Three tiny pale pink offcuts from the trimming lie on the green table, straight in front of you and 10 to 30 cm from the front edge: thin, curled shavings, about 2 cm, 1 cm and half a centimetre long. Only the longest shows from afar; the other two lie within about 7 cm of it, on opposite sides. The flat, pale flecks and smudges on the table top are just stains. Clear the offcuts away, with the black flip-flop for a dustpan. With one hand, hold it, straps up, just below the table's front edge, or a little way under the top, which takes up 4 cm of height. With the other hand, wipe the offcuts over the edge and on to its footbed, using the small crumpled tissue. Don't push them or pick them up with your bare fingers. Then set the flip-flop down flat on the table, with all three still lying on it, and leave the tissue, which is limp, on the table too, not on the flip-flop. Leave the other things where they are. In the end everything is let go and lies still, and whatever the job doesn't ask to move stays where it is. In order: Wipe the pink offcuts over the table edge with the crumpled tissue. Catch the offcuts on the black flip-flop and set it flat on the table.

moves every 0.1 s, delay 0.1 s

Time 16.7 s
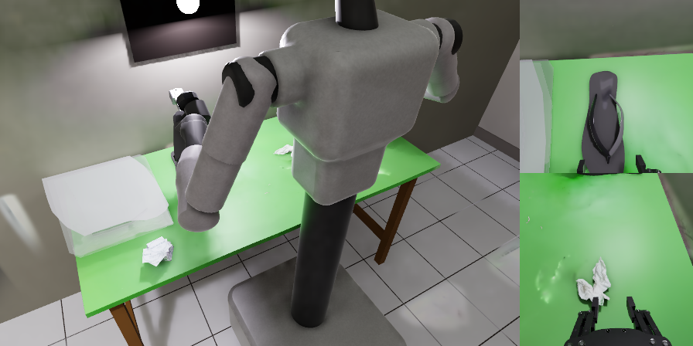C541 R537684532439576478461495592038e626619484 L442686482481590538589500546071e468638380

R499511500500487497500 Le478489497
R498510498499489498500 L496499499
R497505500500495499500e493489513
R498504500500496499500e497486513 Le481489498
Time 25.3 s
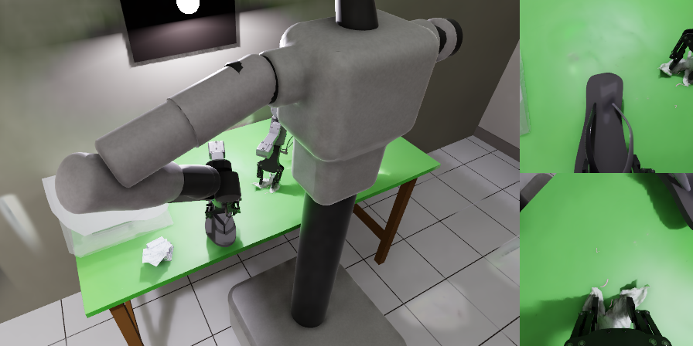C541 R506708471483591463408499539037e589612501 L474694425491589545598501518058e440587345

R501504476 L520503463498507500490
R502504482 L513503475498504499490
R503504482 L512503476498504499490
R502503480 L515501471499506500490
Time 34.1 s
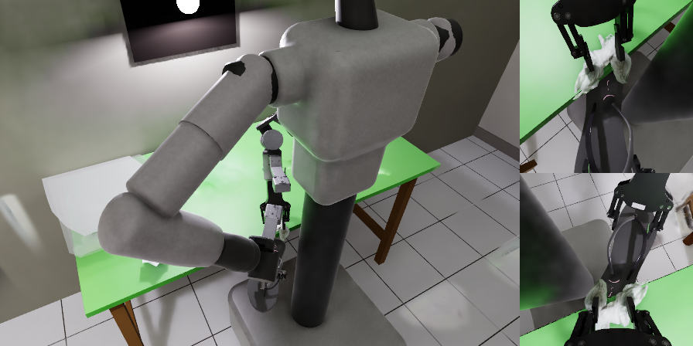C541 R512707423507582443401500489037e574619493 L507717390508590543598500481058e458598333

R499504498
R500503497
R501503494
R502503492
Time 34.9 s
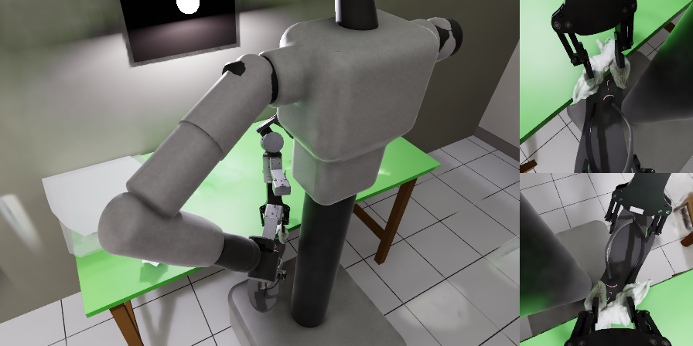C541 R512708420505582443401499489037e573620492 L507717390508590543598500481058e458598333

R504503497
R504503497
R504503498
R504503498
R504503498
R504503498
R504503498
R504503498
R504503498
R504503498
R504503498
R500503504501499499500 L502500487
R497503511502499499500 L504500474
R494502519504500500500 L506499464
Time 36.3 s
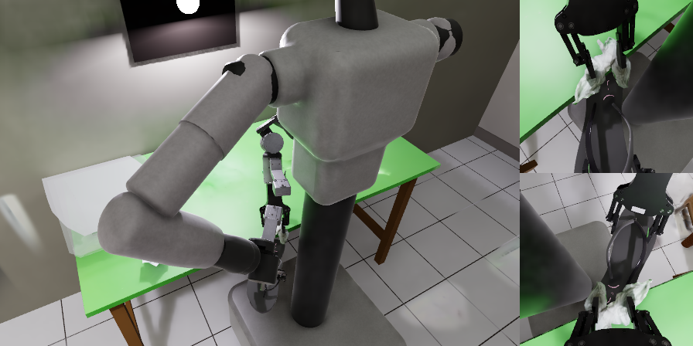C541 R512708420506581442401499488037e573620492 L507717387508589544598501481058e457597333

R490503526506500501500 L506497464
R490503532506502501500 L500483473
R492504534506503501500 L495471481
R496504528505502500500 L495474489
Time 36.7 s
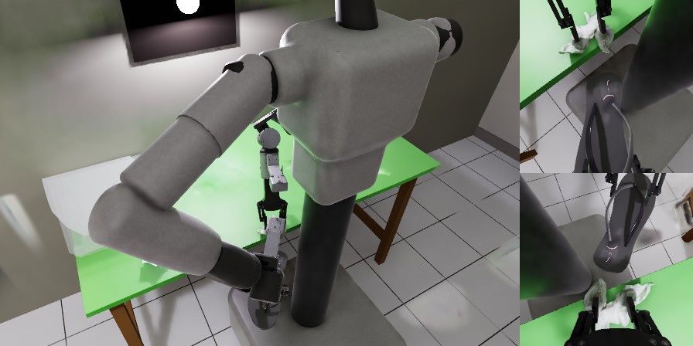C541 R510707426506584445401499488037e572618493 L508713376508590544598501481058e455592332

R499504528505503500500 L494473492
R501504531506504500500 L491468494
R502504529506504500500 L493472495
R504504526505504500500 L489480506
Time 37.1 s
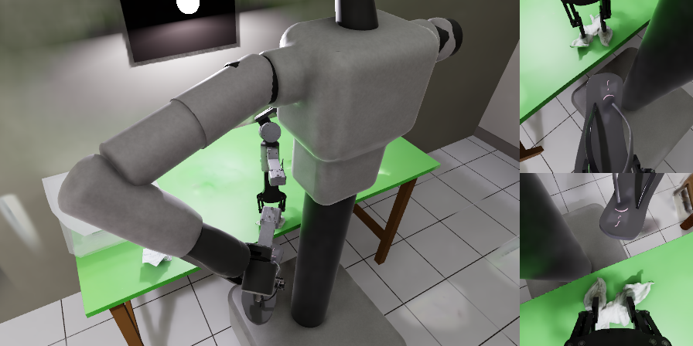C541 R510708435504586449400500492037e574616496 L504701374508590544598501481058e446584337

R506504526504504500500 L482484517
R506504524503503500500 L480487521
R504496517503502500500 L481492524
R502489512 L480497529
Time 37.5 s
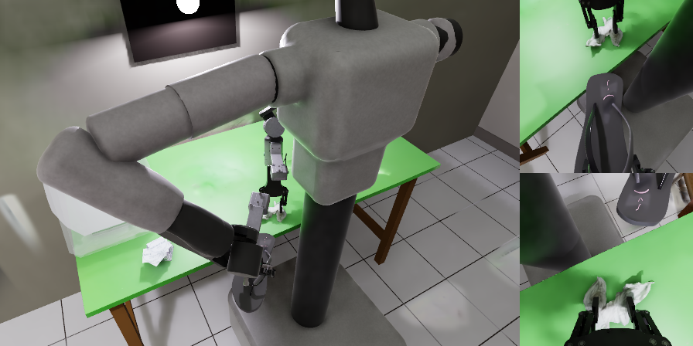C541 R511708442501587452400500497037e578614498 L497696379508590542598500481058e439578345

R500483507 L478499533501499501490
R497486501 L486499521
R498481508499499501534e501485510 L487498521
R501474515499499501534e505479514 L483499525
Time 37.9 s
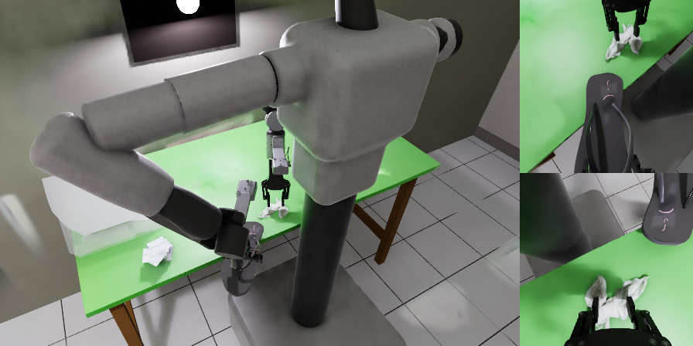C541 R513703445502588453400501498048e581610501 L490696389507590542599500483058e435575351

R501470523501499502522 L477498533
R500480513500500501506 L486498521
R499483514 L486498521502500500490
R503481518 L483500525
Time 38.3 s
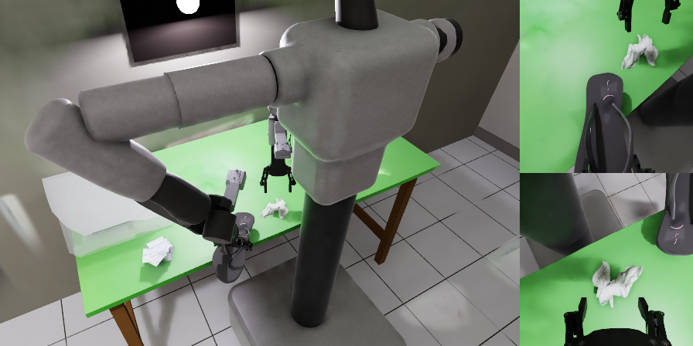C541 R514695452502588453400501498070e583604505 L484695398507590543599500483058e432573354

R502479524e508477511 L477499534
R500486514e502480508 L485498522
R499492510 L485498521501499501490
R500493505 L483499525
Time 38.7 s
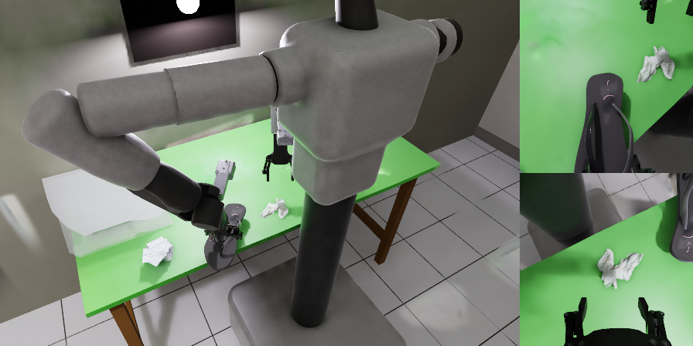C541 R516690459502588453400501498070e586598508 L476696407507590542599499484058e431571357

R500492506 L478498533
R499493503 L485498521
R497495500e495489503 L486501518
R497496498e493488503 L487504518
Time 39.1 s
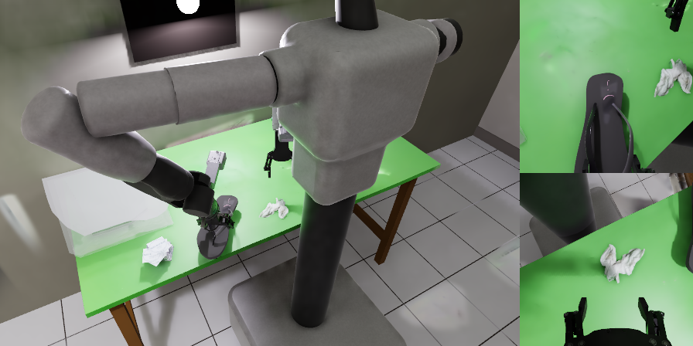C541 R517689461502588453400501498070e587596509 L471696416507590543599500484058e431571357

R497497500 L485502521
R497497498 L488501516501498501490
R497497497 L493501510
R498498497 L497505505
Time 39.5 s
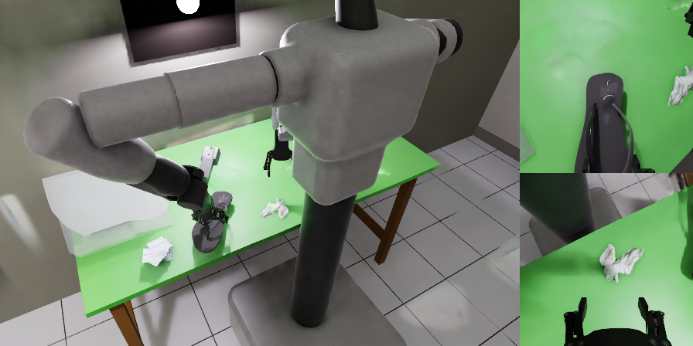C541 R517688462502588453400501498070e586594509 L466697422506590543599500485058e432574354

R498498498 L498507503
Re495492502 L498507503
Re495491502 L498507504
R501500502 L498506503
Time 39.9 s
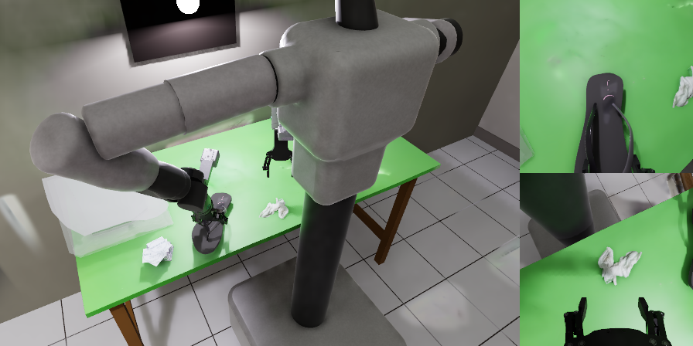C541 R516688461501588453400500498070e585593510 L466700423506590543599500486058e435578351

L498506503
L499507502
L499504501
hold
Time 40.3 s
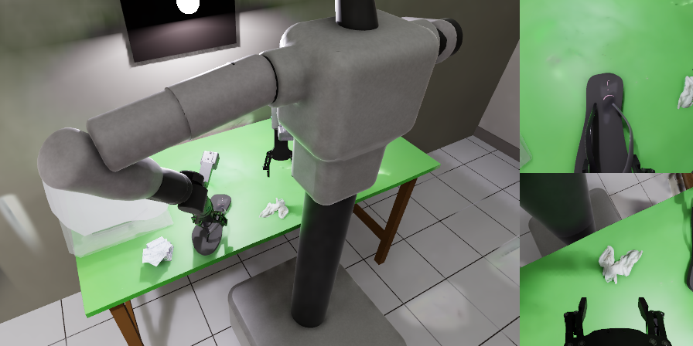C541 R516688461502588453400500497070e584592510 L465702424506590544599501486058e437582349

hold
hold
hold
L500500500500501500514
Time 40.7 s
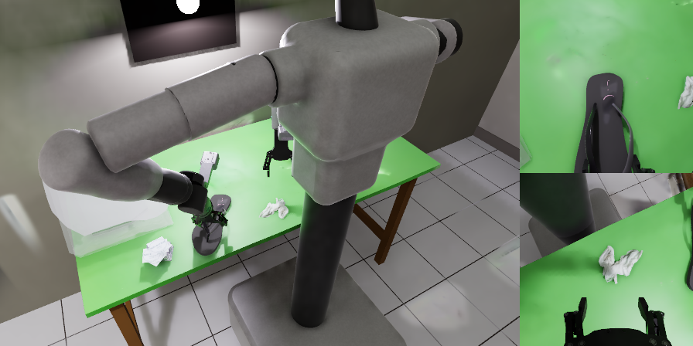C541 R516688461501588453400500497070e584592510 L465702424506590544599500486058e437582348

L500500500500501500514
L500500500500500500512
hold
hold
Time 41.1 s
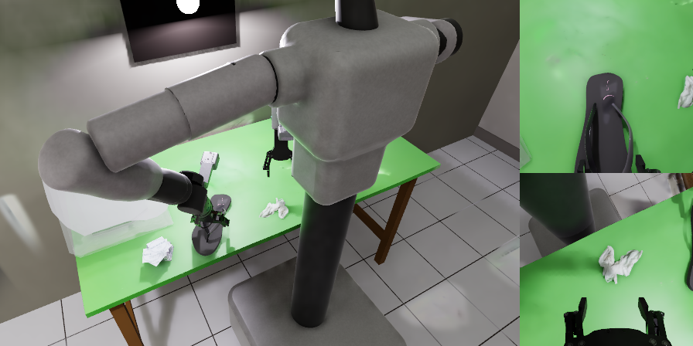C541 R516688461501588453400500497070e584592510 L465702424506590544599501485070e436581349

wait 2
L499498494
L497496489
L498485483
L498474482
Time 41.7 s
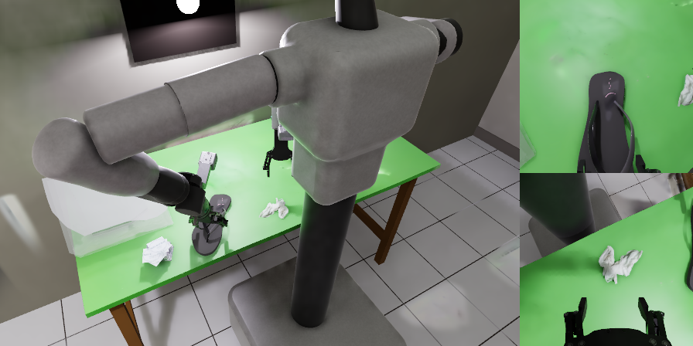C541 R516688461501588453400500497070e584592510 L464700422505589545599501486070e434576353

L500462483
L500453484
L500470490
L499491496
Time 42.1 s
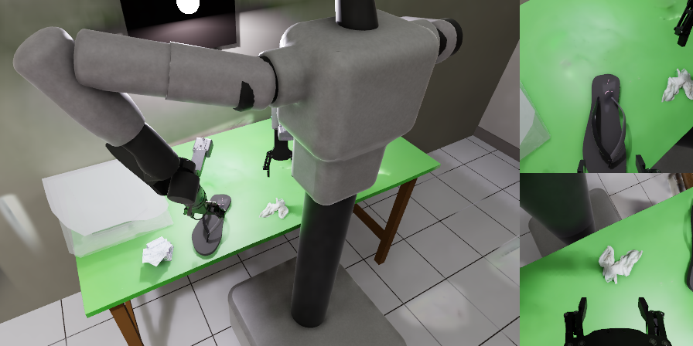C541 R516688461501588453400500497070e584592510 L463685417506589544599500486070e427555373

hold
hold
hold
hold
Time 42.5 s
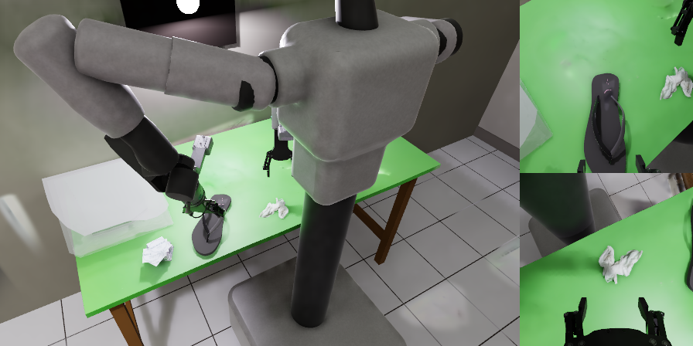C541 R516688461501588453400500497070e584592510 L463684416506590544599500485070e428552375

hold
hold
hold
hold
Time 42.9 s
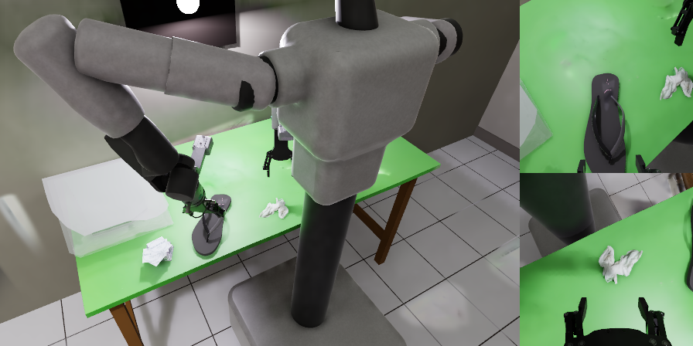C541 R516688461501588453400500497070e584592510 L463684416506590544599500485070e428552375

hold
hold
hold
hold
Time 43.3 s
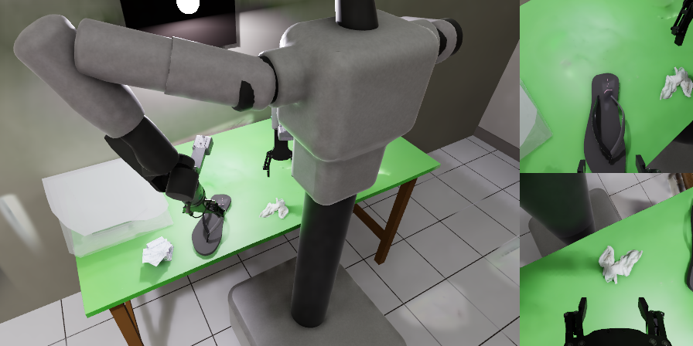C541 R516688461501588453400500497070e584592510 L463684416506590544599500485070e428552375

done
